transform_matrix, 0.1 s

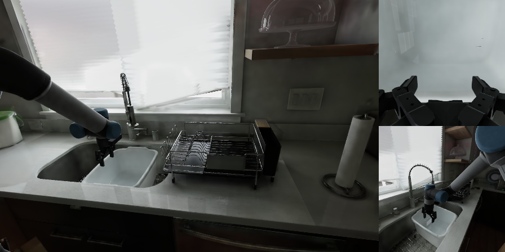R 528 319 236, -4 10 -99, -90 -43 -1, 85. Camera 92 -604 792, 73 56 -38, 59 -81 -5
matrix: 0.431 -0.901 -0.038 0.528 -0.896 -0.433 0.095 0.319 -0.103 -0.007 -0.995 0.236; gripper: 0.085

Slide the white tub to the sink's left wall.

matrix: 0.430 -0.902 -0.042 0.527 -0.897 -0.433 0.095 0.322 -0.104 -0.003 -0.995 0.216
